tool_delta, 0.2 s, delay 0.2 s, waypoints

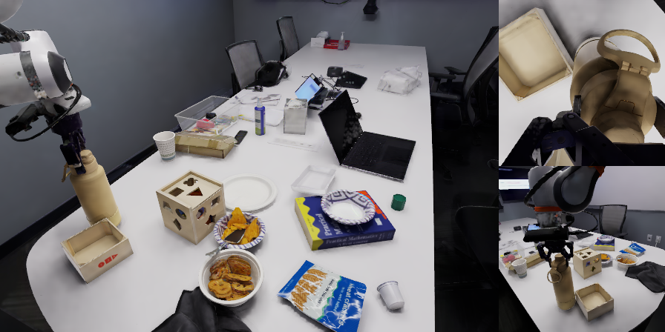R -483 418 696, 1 100 0, -32 0 95, 67. Camera 641, -2 53 85, 100 4 0

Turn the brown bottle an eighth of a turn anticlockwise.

R502507504500501491460
